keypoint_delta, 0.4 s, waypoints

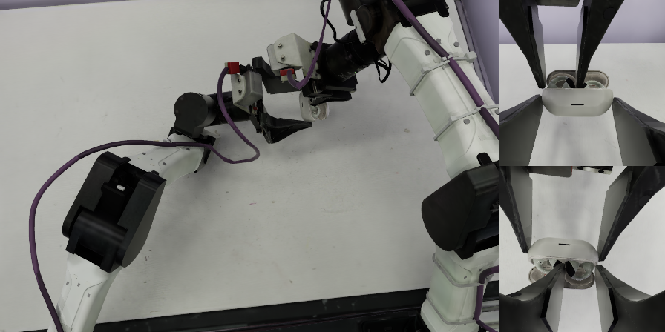R 117 634 319, -52 85 -4, -19 -7 98, 28. L 100 652 302, 97 -22 7, 7 0 -100, 68. Camera 771, 0 96 27, 100 0 0

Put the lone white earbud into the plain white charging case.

R500498500502502489498499515 L500500500497500540503500459
